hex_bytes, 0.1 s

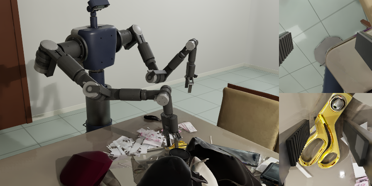R 176 842 1493, 15 98 15, -74 1 68, 44. L 333 737 2075, -5 100 7, 11 8 -99, 74. Camera 863, 0 34 94, 100 0 0

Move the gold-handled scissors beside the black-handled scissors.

800800800800800800C4D800800800800800800012
